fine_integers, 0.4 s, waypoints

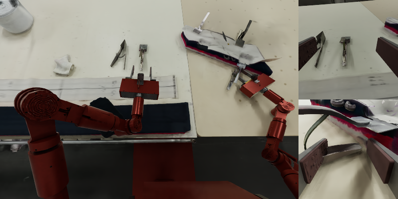R 647 -433 12, 83 48 -28, 50 -87 2, 52. L 564 175 175, 95 -3 -31, -5 -100 -6, 80. Camera 234 136 716, 30 0 -95, 1 -100 0
64721,-43341,1195,-22222,-6110,-16659,5198,56366,17473,17492,-25296,1171,-18325,7979

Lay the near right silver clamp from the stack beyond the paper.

64391,-42920,1097,-22212,-6135,-16579,5664,56683,18019,17454,-25204,1062,-18305,8022
